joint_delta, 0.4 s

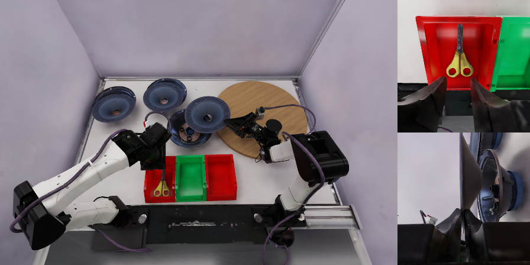R joints 8 100 27 68 -38 83, 359 -119 155, 69 72 -7, -1 -9 -100, 2. L joints -43 69 57 -62 -12 -44, 167 162 140, 33 -2 -94, 3 -100 3, 31. Camera -112 10 856, 51 -1 -86, -1 -100 0

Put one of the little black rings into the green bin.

R433468449504592517498 L500500500500500500499
